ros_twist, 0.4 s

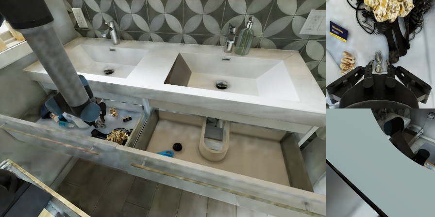R 466 62 -227, 0 1 -100, -94 35 1, 38. Camera 28 -505 445, 66 26 -70, 30 -95 -6

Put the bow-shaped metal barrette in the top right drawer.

twist: {linear: {x: 0.000, y: 0.000, z: -0.016}, angular: {x: 0.00, y: 0.00, z: 0.00}}
gripper: {position: 0.038}
